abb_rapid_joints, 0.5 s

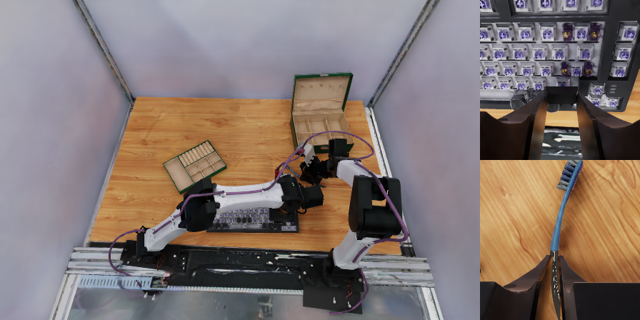R joints 2 101 55 -21 -40 -52, 349 -207 27, 28 65 -70, 90 -44 -6, 8. L joints -71 135 121 -74 -17 -76, 165 -122 52, 28 7 -96, 10 -99 -4, 30. Camera -146 -47 954, 50 9 -86, 13 -99 -3
T_ROB_R: MoveAbsJ [1.6,100.9,55.1,-20.8,-40.1,-52.1], vmax, fine, tool0;
T_ROB_R: g_MoveTo 8.5;
T_ROB_L: MoveAbsJ [-71.5,134.8,120.7,-73.7,-17.3,-75.8], vmax, fine, tool0;
T_ROB_L: g_MoveTo 29.7;

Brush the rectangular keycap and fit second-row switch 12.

T_ROB_R: g_MoveTo 0.0;
T_ROB_L: MoveAbsJ [-71.3,133.0,119.5,-72.7,-17.7,-74.9], vmax, fine, tool0;
T_ROB_L: g_MoveTo 0.0;
